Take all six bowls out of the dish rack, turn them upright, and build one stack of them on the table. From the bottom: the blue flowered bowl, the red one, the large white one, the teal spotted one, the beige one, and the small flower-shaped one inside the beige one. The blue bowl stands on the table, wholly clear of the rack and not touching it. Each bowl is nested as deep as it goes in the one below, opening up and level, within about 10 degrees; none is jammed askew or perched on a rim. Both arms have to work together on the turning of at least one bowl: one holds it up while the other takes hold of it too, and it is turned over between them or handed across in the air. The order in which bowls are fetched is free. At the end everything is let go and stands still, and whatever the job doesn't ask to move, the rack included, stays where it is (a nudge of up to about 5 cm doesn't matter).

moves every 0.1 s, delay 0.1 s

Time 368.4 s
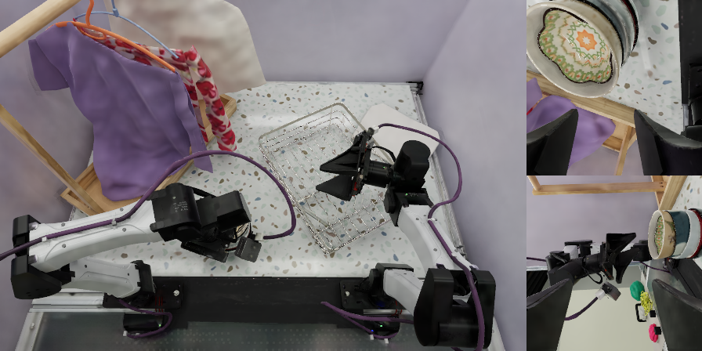C561 R532673345404504527504600498086 L466694321513596526467529410060

L489489498
L489488498
L489488498
L491490498
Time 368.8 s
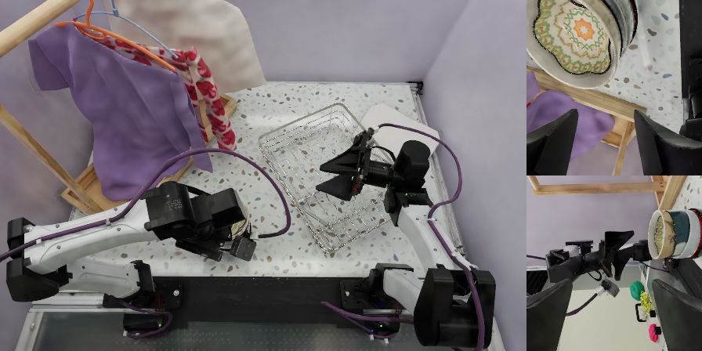C561 R532673345404504527504600498086 L463693321512596526467529410060

L494491497
L497492497
L498493497
L499493498
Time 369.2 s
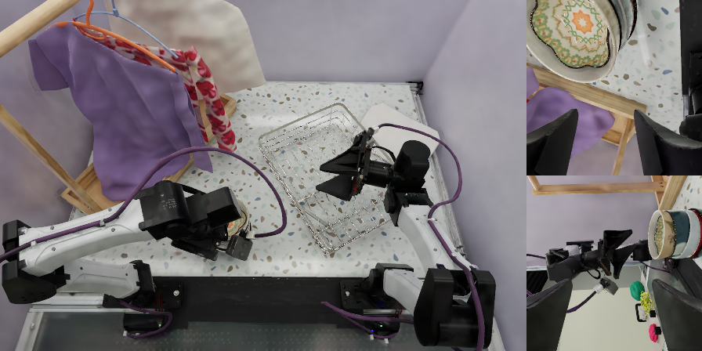C561 R532673345404504527504600498086 L462692321511596526467528410060

L499493498
L500493498
L500495498
L500498498
